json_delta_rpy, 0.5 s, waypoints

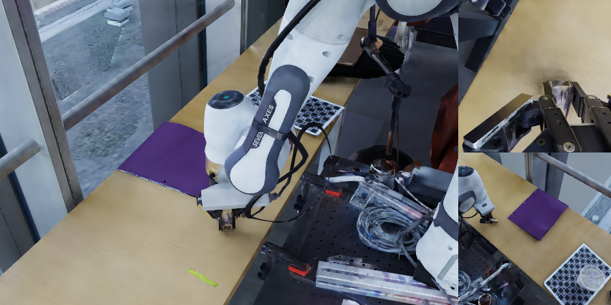R 473 106 20, 0 0 -100, 82 57 0, 26. Camera 118 752 826, 37 -69 -63, -88 -48 0

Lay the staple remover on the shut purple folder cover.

{"arm": {"position": {"x": -0.2, "y": -0.1, "z": 46.2}, "rotation": {"roll": -0.2, "pitch": 0.3, "yaw": 0.0}, "grip": 0.00}}
